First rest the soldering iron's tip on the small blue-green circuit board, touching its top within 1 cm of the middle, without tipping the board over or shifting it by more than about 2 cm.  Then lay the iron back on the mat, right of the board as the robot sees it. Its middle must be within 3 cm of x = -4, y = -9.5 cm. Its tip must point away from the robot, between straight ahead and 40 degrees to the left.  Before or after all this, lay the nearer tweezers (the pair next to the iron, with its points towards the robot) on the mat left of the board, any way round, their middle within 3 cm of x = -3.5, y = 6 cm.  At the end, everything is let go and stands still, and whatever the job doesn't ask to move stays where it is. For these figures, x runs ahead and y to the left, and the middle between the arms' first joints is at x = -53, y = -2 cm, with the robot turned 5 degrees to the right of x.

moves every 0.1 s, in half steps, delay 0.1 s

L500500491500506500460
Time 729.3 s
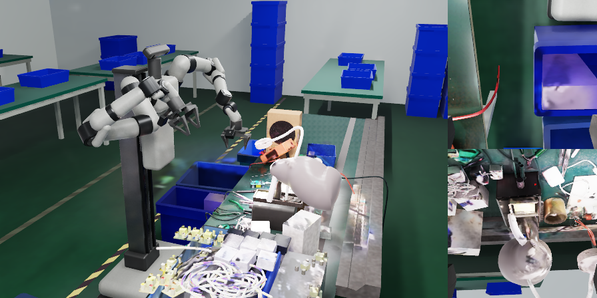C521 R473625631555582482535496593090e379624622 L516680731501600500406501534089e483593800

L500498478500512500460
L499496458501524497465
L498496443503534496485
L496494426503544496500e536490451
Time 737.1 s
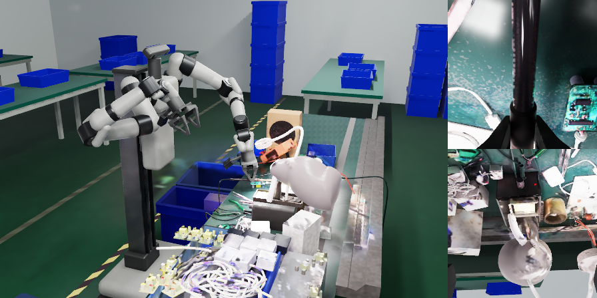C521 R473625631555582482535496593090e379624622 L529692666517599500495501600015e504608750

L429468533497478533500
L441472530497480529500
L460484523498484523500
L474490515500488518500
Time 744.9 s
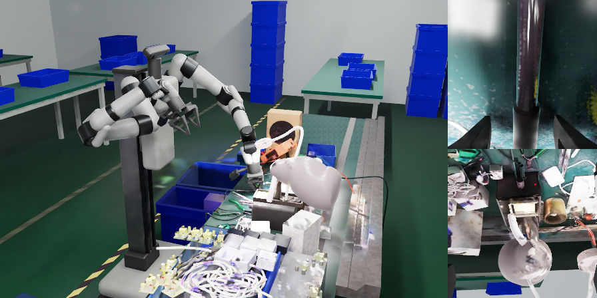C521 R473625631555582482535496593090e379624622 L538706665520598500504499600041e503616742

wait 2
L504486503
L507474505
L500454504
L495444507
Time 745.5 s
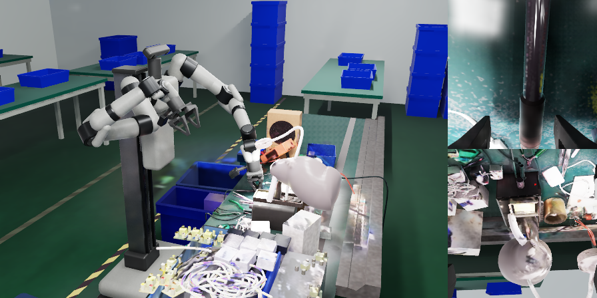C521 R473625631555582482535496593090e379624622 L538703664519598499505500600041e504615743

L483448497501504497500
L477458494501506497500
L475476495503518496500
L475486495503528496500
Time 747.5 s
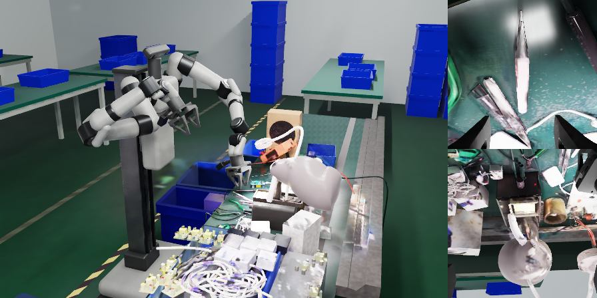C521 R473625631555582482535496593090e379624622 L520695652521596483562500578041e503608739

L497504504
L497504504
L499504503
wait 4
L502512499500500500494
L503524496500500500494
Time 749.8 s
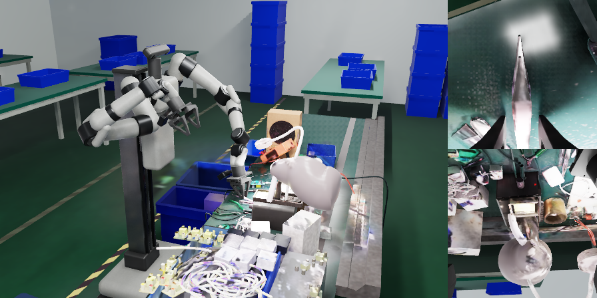C521 R473625631555582482535496593090e379624622 L522706651520597484563500578019e502615734

L500500500500500500491
L500500500500500500494
L500500500500500500495
L500500500500500500495
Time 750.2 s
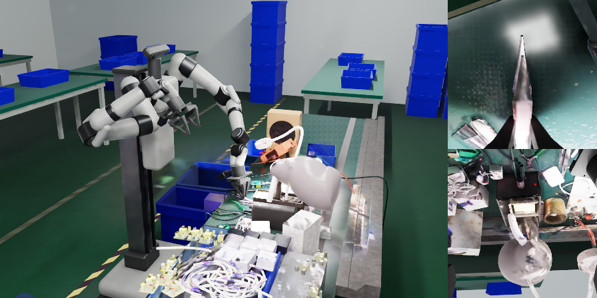C521 R473625631555582482535496593090e379624622 L522706651520597484563500578009e502615734

L500500500500500500495
L500500500500500500505
L504490504
L509478509
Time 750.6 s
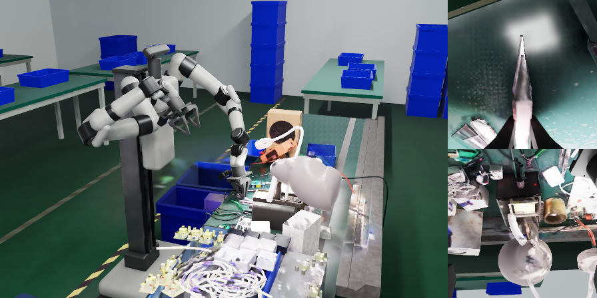C521 R473625631555582482535496593090e379624622 L522706651520597484563500578009e502614735

L513456518
L523438529
L533440539501496497500
L539450545500494496500
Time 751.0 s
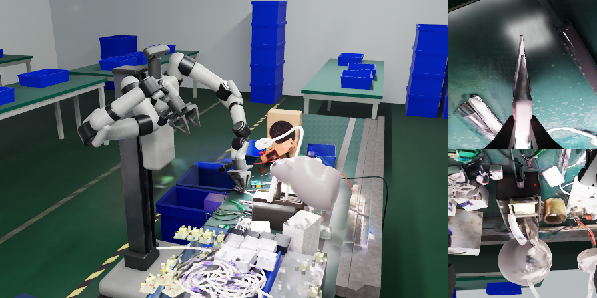C521 R473625631555582482535496593090e379624622 L523698654519597483564501577009e503610739

L547472566501488497500
L552484581502484499500
L563494598502482499500
L562496605499482498500
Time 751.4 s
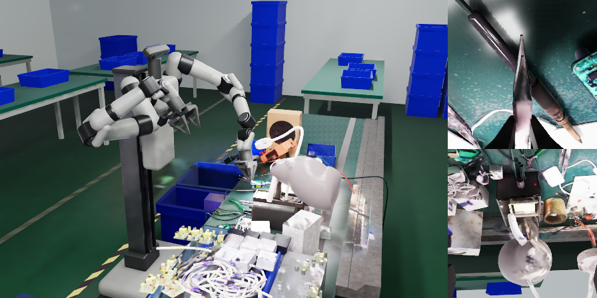C521 R473625631555582482535496593090e379624622 L531693668520597486558500581009e504604750

L562498605499480498500
L563498603499480498500
L559498589501482497500
L549502579501484497500
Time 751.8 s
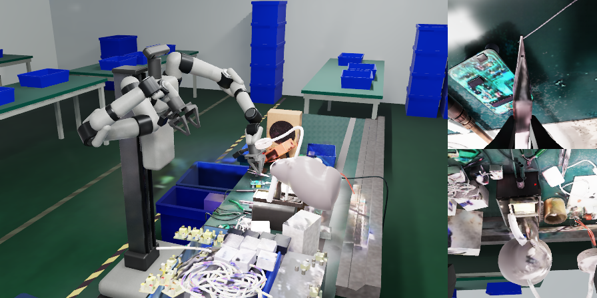C521 R473625631555582482535496593090e379624622 L542693688522597488548500588009e503600762

L540516556499488498500
L536530540499492498500
L529544521
L521550505
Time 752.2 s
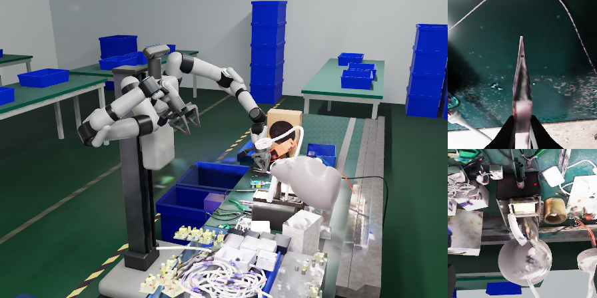C521 R473625631555582482535496593090e379624622 L549696698523597489543500590009e503600766

L511538490
L506526486
L509514491
L511508495
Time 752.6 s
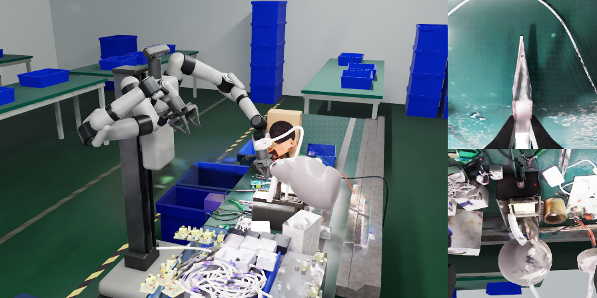C521 R473625631555582482535496593090e379624622 L552705699523597490542499591009e503606763

L506502495
L505500497
L505500497
L505500497
L505498497
L504498498
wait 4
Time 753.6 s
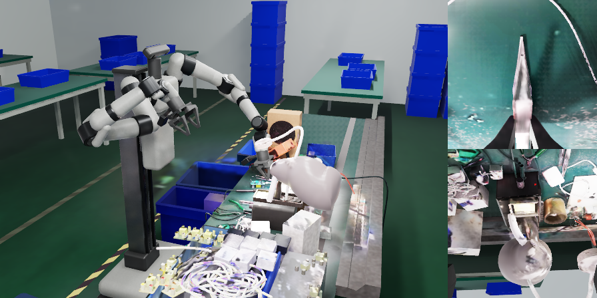C521 R473625631555582482535496593090e379624622 L552706699523597490542500591009e504607762

hold
L502498499500500500533
L502500499500500500533
L500500500500500500523
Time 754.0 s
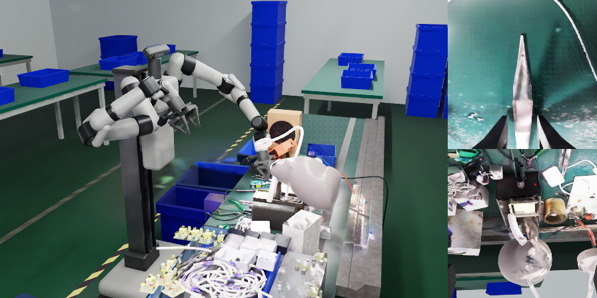C521 R473625631555582482535496593090e379624622 L553706699524597490541500591028e504607762

L500500500500500500505
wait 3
L502488504
L506476508
L496458506
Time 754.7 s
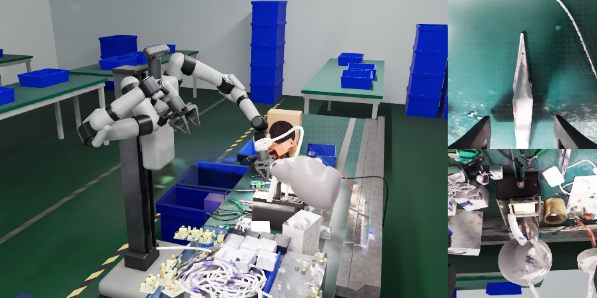C521 R473625631555582482535496593090e379624622 L553705699524597489541500591041e503606763

L488446506
L463432512
L446426521
L438424527
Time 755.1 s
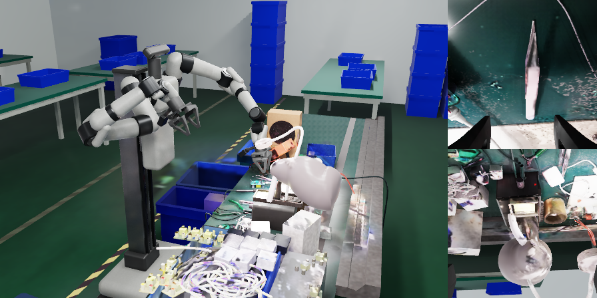C521 R473625631555582482535496593090e379624622 L547694699523597488542502591041e502598768

L440424528
L446440527
L456450524
L470466520
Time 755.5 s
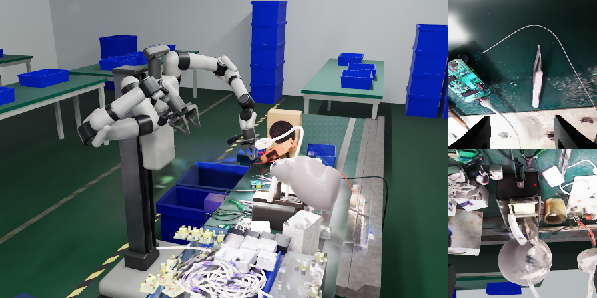C521 R473625631555582482535496593090e379624622 L535680702523597488542501591041e496587777

L479478515
L490490512
L495498507
L496502506
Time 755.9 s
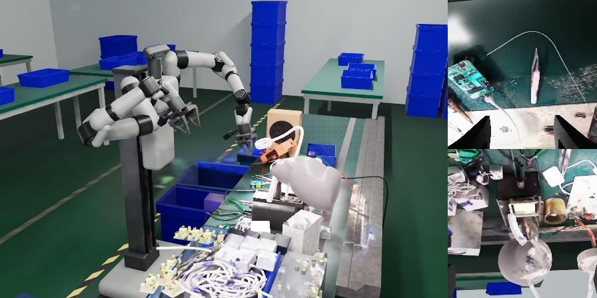C521 R473625631555582482535496593090e379624622 L531676703524596488542501591041e494583780

L496502504
L496502506
L496502506
L497502504
hold
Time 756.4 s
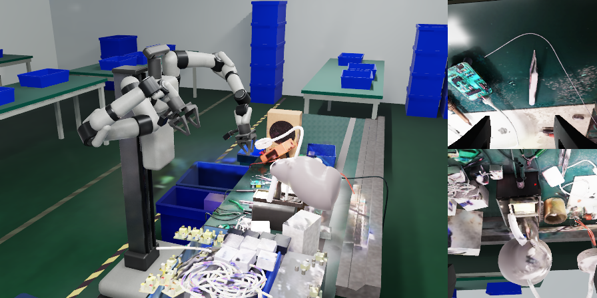C521 R473625631555582482535496593090e379624622 L531676704524597489541500591041e494583780

hold
hold
hold
hold
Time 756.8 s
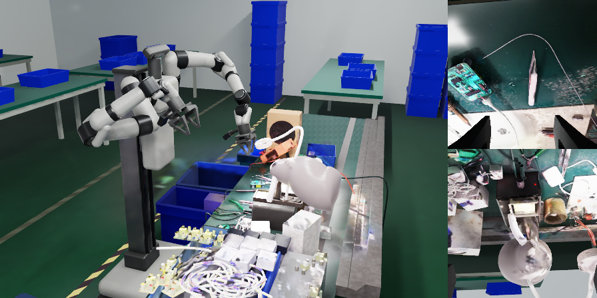C521 R473625631555582482535496593090e379624622 L531676704524597489541500591041e494583780

hold
hold
hold
hold
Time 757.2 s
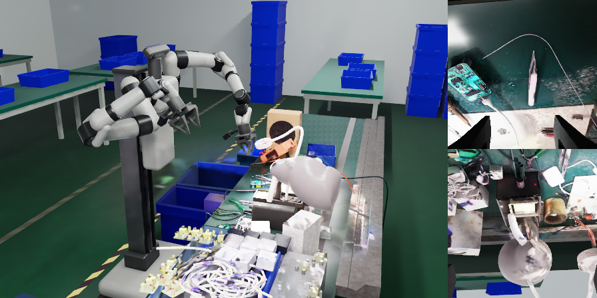C521 R473625631555582482535496593090e379624622 L531676704524597489541500591041e494583780

hold
hold
hold
hold
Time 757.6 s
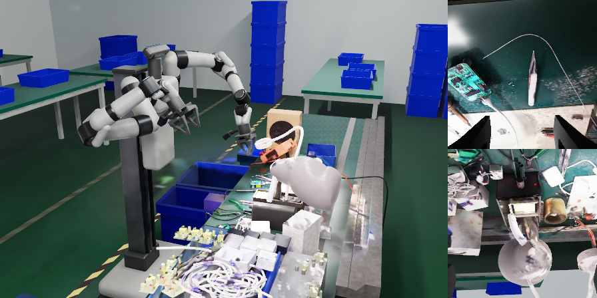C521 R473625631555582482535496593090e379624622 L531676704524597489541500591041e494583780

done
